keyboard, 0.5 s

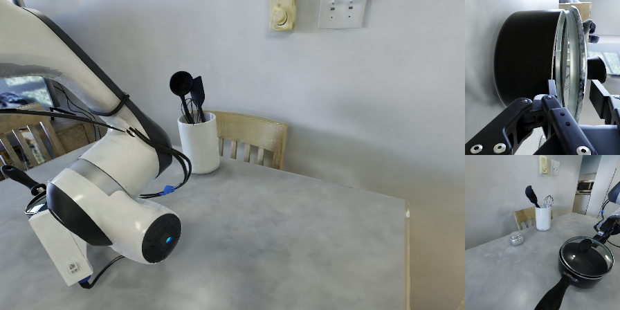R -373 338 461, -77 24 60, -18 -97 15, 40. Camera 443, -3 46 89, 100 6 0

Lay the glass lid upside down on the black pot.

> x39
